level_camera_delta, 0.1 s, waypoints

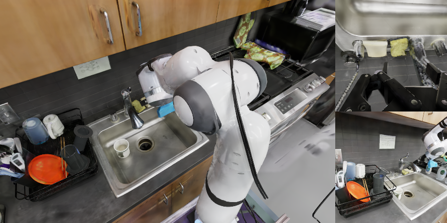R -110 711 760, -49 74 46, -76 -11 -64, 77. Camera 972, 0 72 69, 100 0 0

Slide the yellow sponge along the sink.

R462546540504491508499
